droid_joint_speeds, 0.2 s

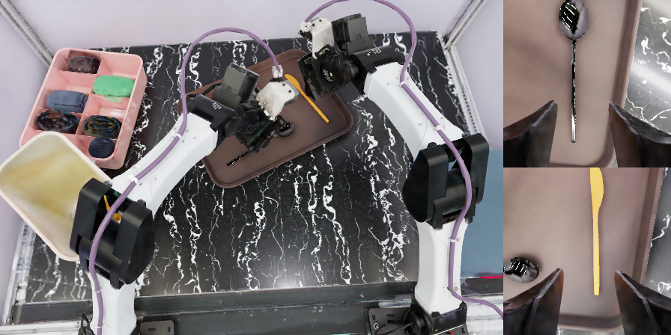R joints 14 133 118 -38 -11 -13, 546 -146 110, 53 32 -78, 51 -86 -1, 50. L joints -32 122 101 -34 17 22, 423 0 110, 31 -54 -78, -86 -51 0, 49. Camera 40 33 856, 37 -1 -93, -6 -100 -1

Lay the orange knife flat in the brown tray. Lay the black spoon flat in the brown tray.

done
